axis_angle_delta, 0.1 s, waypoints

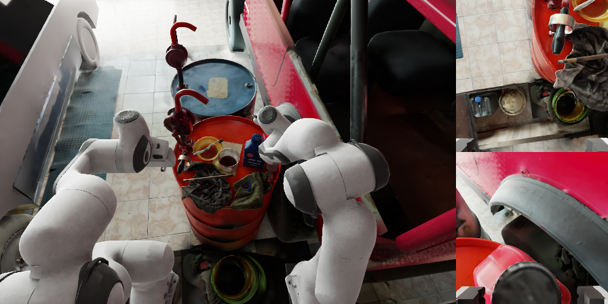R 588 -197 216, 44 -30 -85, -57 -82 0, 65. L 330 314 297, -1 0 -100, 1 -100 0, 78. Camera -144 34 1101, 57 -1 -82, 1 -100 2

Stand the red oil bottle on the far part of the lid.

right position: 0.4 0.1 -0.2; rotation: -0.50 0.56 0.66 0.6; gripper: 6.7
